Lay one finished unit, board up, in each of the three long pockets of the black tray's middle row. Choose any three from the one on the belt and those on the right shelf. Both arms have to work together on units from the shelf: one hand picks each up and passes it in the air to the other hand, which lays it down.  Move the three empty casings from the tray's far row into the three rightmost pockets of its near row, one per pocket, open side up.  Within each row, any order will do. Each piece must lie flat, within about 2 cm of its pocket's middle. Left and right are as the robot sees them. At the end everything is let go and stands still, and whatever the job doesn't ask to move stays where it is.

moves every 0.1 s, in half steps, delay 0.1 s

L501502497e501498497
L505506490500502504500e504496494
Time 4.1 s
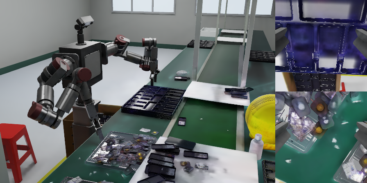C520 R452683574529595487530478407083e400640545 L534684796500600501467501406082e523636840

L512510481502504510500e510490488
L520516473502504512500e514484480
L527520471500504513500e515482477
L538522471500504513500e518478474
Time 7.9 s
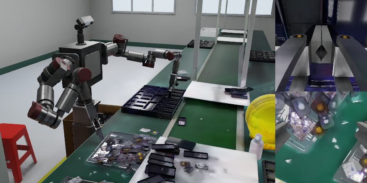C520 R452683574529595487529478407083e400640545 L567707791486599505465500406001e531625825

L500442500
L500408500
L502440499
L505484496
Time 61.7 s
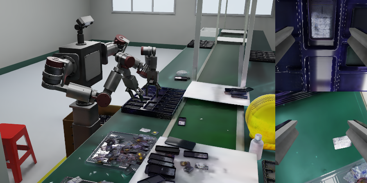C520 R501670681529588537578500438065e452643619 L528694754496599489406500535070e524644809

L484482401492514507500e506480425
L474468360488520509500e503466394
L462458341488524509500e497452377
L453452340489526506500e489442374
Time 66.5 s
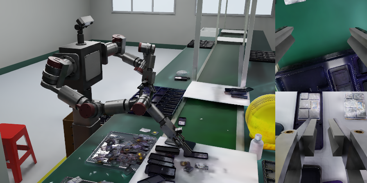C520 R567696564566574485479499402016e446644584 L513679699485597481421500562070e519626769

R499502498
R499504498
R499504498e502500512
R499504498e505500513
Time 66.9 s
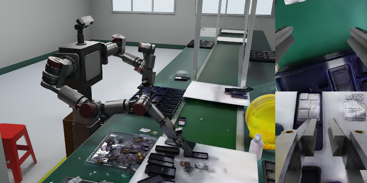C520 R567696562566574485479499402016e446644585 L513679699485597481421500562070e519626769

R501508502
R500506500
R499504498
R499504498
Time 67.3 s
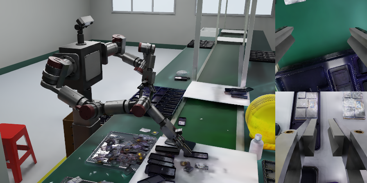C520 R567697563566574485479499402016e446645586 L513679699485597481421500562070e519626769

R499504498
hold
Re505494507
Re507494508
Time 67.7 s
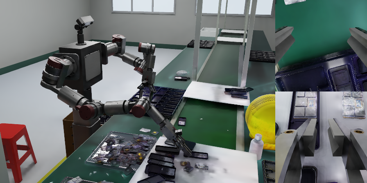C520 R566697562566574485479499402016e446645586 L513679699485597481421500562070e519626769

hold
hold
hold
R502504506501500502500
R504510511501500504500
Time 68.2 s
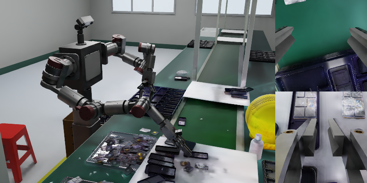C520 R566699563565574486479500402016e446645587 L513679699485597481421500562070e519626769

R503512507
R503512501
R500512500
R500508500
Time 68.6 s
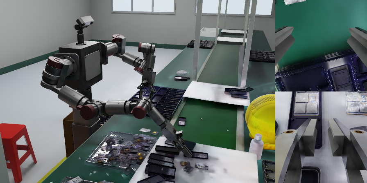C520 R567701563565575486479500402016e447644587 L513679699485597481421500562070e519626769

R501504502500500500484
R501502502500500500484
R500500500500500500494
hold
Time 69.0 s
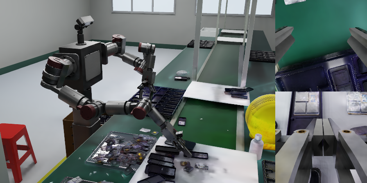C520 R567701563565575486479500402001e447644587 L513679699485597481421500562070e519626769

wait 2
R504490500
R510480498
R507454497
R504434499
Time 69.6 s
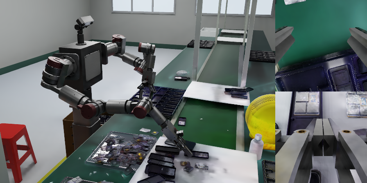C520 R568698564564575486479500402001e448642588 L513679699485597481421500562070e519626769

R502456499e509488507
R502486499e504496511
hold
hold
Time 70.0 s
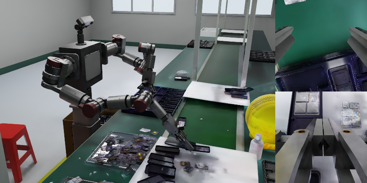C520 R569691563565575486479500402001e450640588 L513679699485597481421500562070e519626769

hold
hold
R500498506e498504501
R502490529501494497500e497510503
R506478562500486496500e493518509
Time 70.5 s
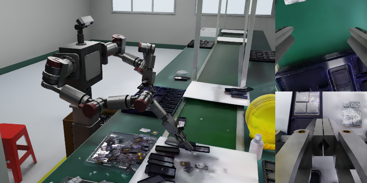C520 R569690565566574487480500402001e449641589 L513679699485597481421500562070e519626769

R504472597500480494500e492524512
R496468632502472493500e487530516
R481470667502462495500e485534518
R462474696500456496500e484536519
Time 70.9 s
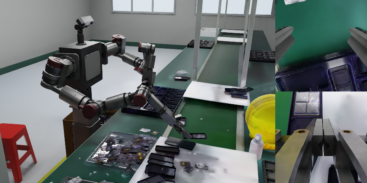C520 R568683592570571501501501400001e447647592 L513679699485597481421500562070e519626769

R435482721500450496500e480540520
R406492734499444498500e478540521
R375506730497440503500e478536521
R350512716497440503500e477534519
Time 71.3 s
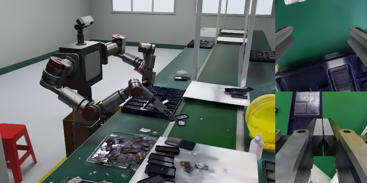C520 R549680640565570529540500408001e442654596 L513679699485597481421500562070e519626769

R335518694497442503500e477532517
R334524662496446506500e478528517
R351520622496454506500e484520514
R384516584495466504500e486516509
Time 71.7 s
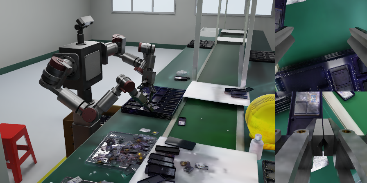C520 R515684675547573549572500431001e438660599 L513679699485597481421500562070e519626769

R431512545496480501500e491510505
R474506516500492500500e494506502
R494502502
hold
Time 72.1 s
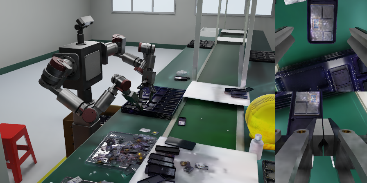C520 R506686681541575552579500438001e437661600 L513679699485597481421500562070e519626769

hold
hold
R505478502
R508458505
R509454507
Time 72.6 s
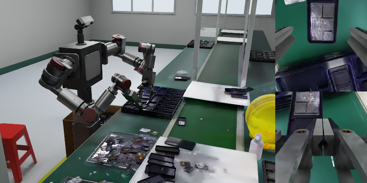C520 R507682681541575552578500438001e439660601 L513679699485597481421500562070e519626769

R508460505
R505470502e512490526
R501480502e503498526
R499490503
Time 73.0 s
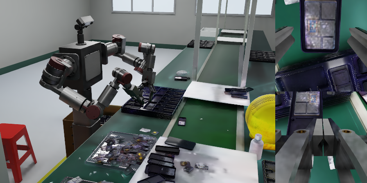C520 R508675682542574553579500438001e442657604 L513679699485597481421500562070e519626769

hold
hold
hold
L500500500500500500469
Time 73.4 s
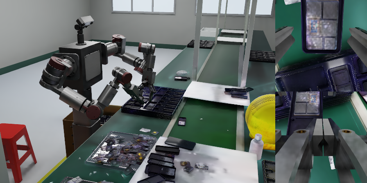C520 R507675682541574553579500438001e442657605 L513679699485597481421500562070e519626769

L500500500500502500469
L500500500500502500479
L500498500500500500489
L500500500500500500489
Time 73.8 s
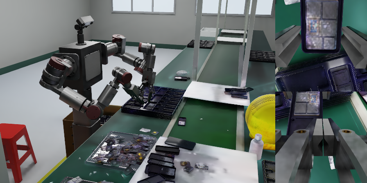C520 R508675682542574552579500438001e442657605 L513679699485597481422500562052e519625769

L500500500500500500489
R500500500500500500514
R500500500500500500514
R500500500500500500511
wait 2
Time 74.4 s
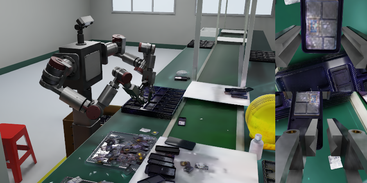C520 R508675682542574553579500438013e442657605 L513679699485597481422500562052e519625769

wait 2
R500488500
R500474500
R493464492500500500540
R487460481500500500540
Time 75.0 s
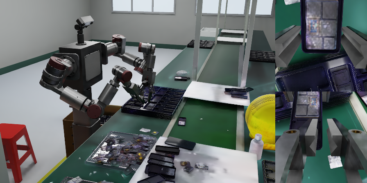C520 R507672682541575552579500438025e444655606 L513679699485597481422500562052e519625769

R493476488500500500540e504496511
R500492496500500500522e497502516
R497500503500500500510
hold
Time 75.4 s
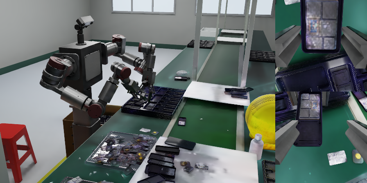C520 R506668680541574552579500438065e445654607 L513679699485597481422500562052e519626769

hold
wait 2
L507506514e505512513
L533524554498496507490e517540547
L563548611498490511490e525576595
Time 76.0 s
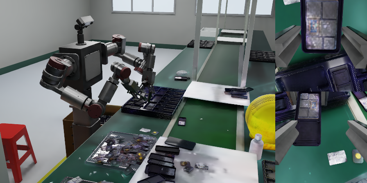C520 R506668680541574552579500438065e445654607 L514681702482596480422499563052e520630776

L590568673499482509490e522598639
L602578729503476503490e505604673
L599578771509472497490e483590690
L581564792515468490490e465568692
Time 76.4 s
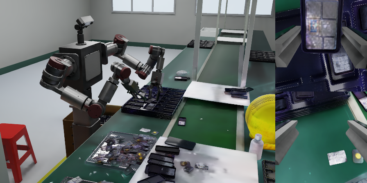C520 R506668680541574552579500438065e445654607 L534694746484596478414497551052e521647804

L560540785520470486490e455540677
L535516737523476487490e459514637
L514504646516484492490e473502583
L503500561507494495490e487500535
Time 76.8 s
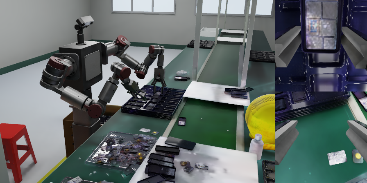C520 R506668680541574552579500438065e445654607 L543698793496599489406500535052e515654832

L499502515
hold
hold
hold
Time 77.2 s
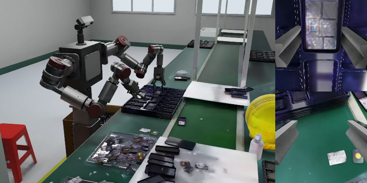C520 R506668680541574552579500438065e445654607 L543699795496599490406500535052e513654836

hold
L500510500
L500520500
L498526501e493490533
L498526501e492486537
L499522509
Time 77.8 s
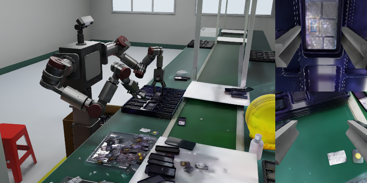C520 R506668680541574552579500438065e445654607 L544703794497599489406501535052e512654839

L499518503
L498514501
L498510501e499490515
L501506502501500502515e503488514
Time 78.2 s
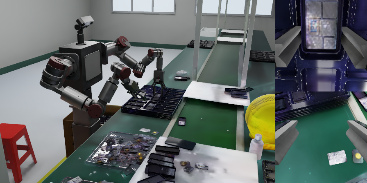C520 R506668680541574552579500438065e445654607 L543706794497599489407501536052e510653841

L501502504501500502515
L500500500500500500511
hold
hold
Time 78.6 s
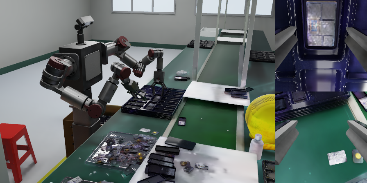C520 R506668680541574552579500438065e445654607 L543707795496599490406500535064e511652842

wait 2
L500488500
L501478502
L502446499500500500507
L501416497500500500507
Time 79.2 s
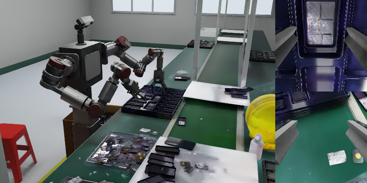C520 R506668680541574552579500438065e445654607 L542702795495599491406499535066e513650842

L505442496499502498505e528460507
L507484495e509476518
L503498503
hold
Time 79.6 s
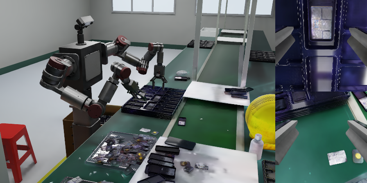C520 R506668680541574552579500438065e445654607 L543694795496599490407500536070e517645841

hold
L497502480496500501500e503502490
L489506425492504507500e515506460
L478506356486512514500e532504415
L465498297482520515500e540496374
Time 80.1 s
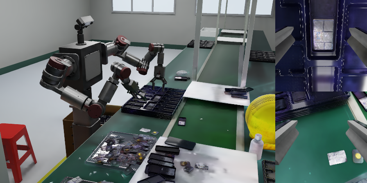C520 R506668680541574552579500438065e445654607 L541695780490598486408497539070e520644831

L446482260482522515500e542480343
L430464249485524512500e533458325
L417448254491526505500e519434316
L410440277495524498500e499416321
